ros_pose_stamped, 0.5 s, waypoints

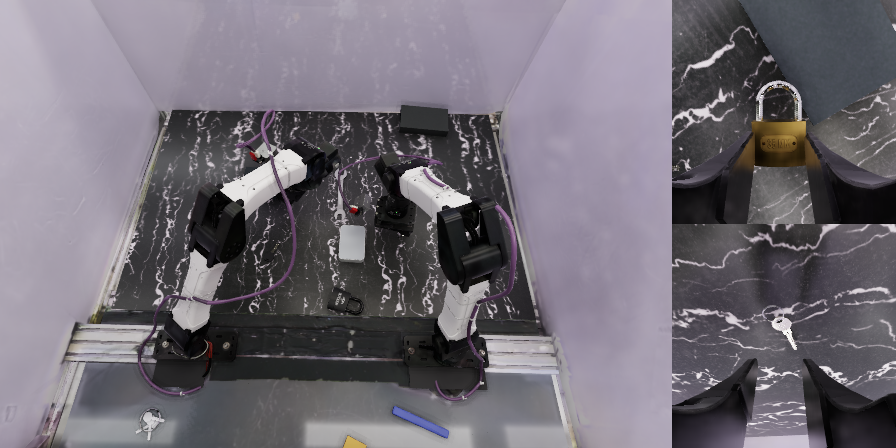R 319 -221 45, 0 -2 -100, 99 -15 0, 33. L 394 114 86, 36 58 -73, 85 -53 0, 36. Camera -130 -46 929, 46 1 -89, 2 -100 0
right_pose: {position: {x: 0.3187, y: -0.2212, z: 0.0446}, orientation: {x: 0.757, y: 0.653, z: -0.005, w: 0.007}}
right_gripper: {position: 0.0332}
left_pose: {position: {x: 0.3938, y: 0.1140, z: 0.0858}, orientation: {x: -0.813, y: -0.451, z: -0.322, w: 0.179}}
left_gripper: {position: 0.0361}

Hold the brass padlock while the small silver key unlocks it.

right_pose: {position: {x: 0.3138, y: -0.2153, z: 0.0336}, orientation: {x: 0.574, y: 0.819, z: 0.005, w: 0.000}}
right_gripper: {position: 0.0336}
left_gripper: {position: 0.0000}
